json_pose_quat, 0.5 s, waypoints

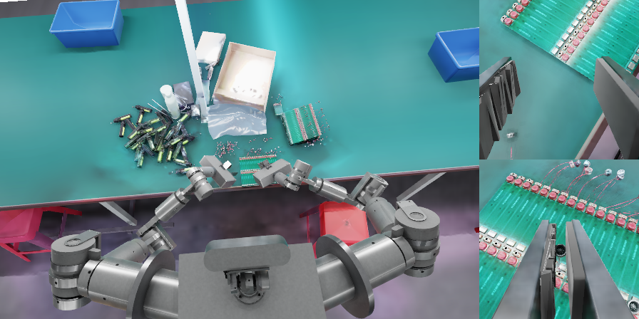R 531 -119 72, 68 33 -65, 44 -90 0, 6. L 501 28 98, 36 -51 -78, -82 -57 -1, 42. Camera -105 10 1381, 46 -2 -89, -8 -100 -2
{"right": {"position": [0.531, -0.119, 0.072], "rotation": [0.092, -0.886, -0.205, -0.406], "gripper": 0.006}, "left": {"position": [0.501, 0.028, 0.098], "rotation": [0.152, 0.836, -0.437, 0.295], "gripper": 0.042}}

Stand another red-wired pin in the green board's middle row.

{"right": {"position": [0.530, -0.119, 0.068], "gripper": 0.004}, "left": {"position": [0.501, 0.028, 0.097]}}
